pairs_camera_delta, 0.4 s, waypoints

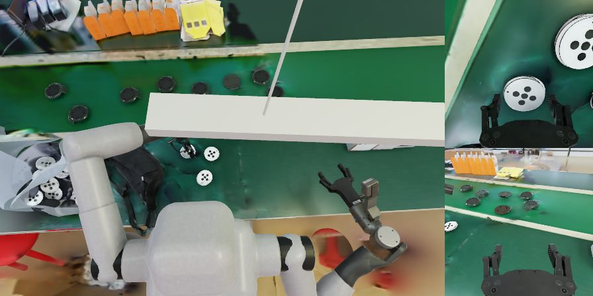R 381 81 927, -38 -75 55, 92 -36 15, 72. L -153 8 1156, -1 35 94, 58 77 -28, 72. Camera 1111, 0 -35 -94

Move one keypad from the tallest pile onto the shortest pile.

L: position x=-1 y=-7 z=-29 rotation rx=+0.0 ry=+0.0 rz=+0.3 grip=+1
